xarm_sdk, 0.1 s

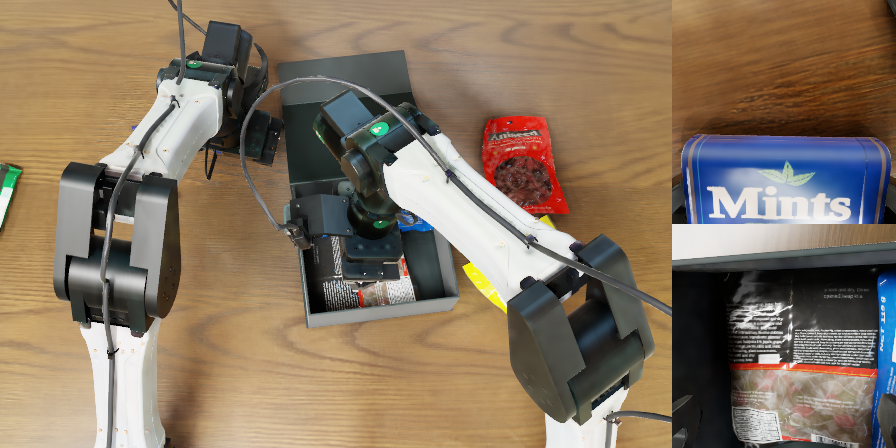R 286 -1 89, -18 17 -97, 98 9 -17, 85. L 474 162 15, 20 -5 -98, -22 -97 0, 80. Camera 32 27 901, 34 0 -94, 0 -100 0
right.set_servo_cartesian([286.3, -1.2, 88.6, -170.3, -10.8, 93.6])
right.set_gripper_position(800)
left.set_servo_cartesian([473.8, 161.5, 14.5, 179.7, -11.9, -12.9])
left.set_gripper_position(753)

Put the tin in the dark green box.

right.set_servo_cartesian([293.8, -25.3, 119.1, -172.3, -11.4, 79.6])
right.set_gripper_position(805)
left.set_servo_cartesian([474.2, 164.4, 25.8, 179.9, -12.1, -13.0])
left.set_gripper_position(741)
